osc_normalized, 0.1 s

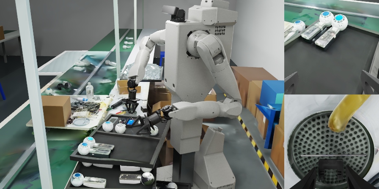R 297 -313 30, 12 12 -99, 57 -82 -3, 43. L 455 241 163, 93 -2 -36, -3 -100 -1, 89. Camera 936 1632 907, -33 -88 -34, -94 35 0

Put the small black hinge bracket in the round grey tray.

[-0.001, 0.006, 0.001, 0.000, 0.000, 0.000, -0.12, 0.000, 0.000, 0.000, 0.000, 0.000, 0.000, -0.99]
